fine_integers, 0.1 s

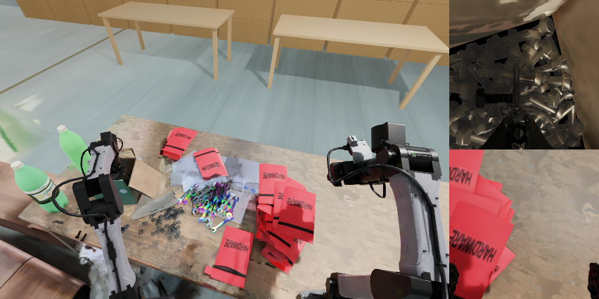R 274 -347 323, 50 2 -87, 1 -100 -1, 94. L 499 499 77, 19 24 -95, 95 -31 12, 11. Camera -123 46 867, 70 -3 -71, -5 -100 0
27392,-34714,32253,-30214,-168,-8019,9400,49918,49943,7714,-24356,-18049,-4586,1145

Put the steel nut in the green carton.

27388,-34695,32265,-30206,-182,-8023,9400,49983,49915,8123,-24386,-18057,-4730,0
